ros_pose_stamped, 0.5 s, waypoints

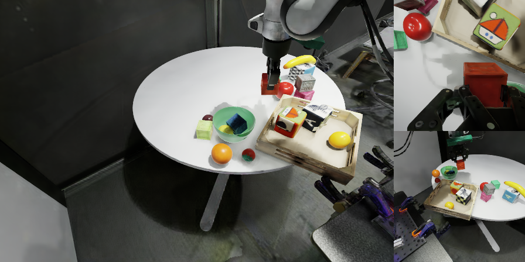R 591 84 187, 6 -13 -99, -79 60 -13, 45. Camera 180 537 559, 65 -26 -72, -45 -89 -8
pose: {position: {x: 0.5915, y: 0.0837, z: 0.1868}, orientation: {x: 0.442, y: -0.894, z: 0.072, w: 0.002}}
gripper: {position: 0.0453}

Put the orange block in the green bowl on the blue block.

pose: {position: {x: 0.5916, y: 0.2278, z: 0.1551}, orientation: {x: 0.427, y: -0.898, z: 0.102, w: 0.017}}
gripper: {position: 0.0043}
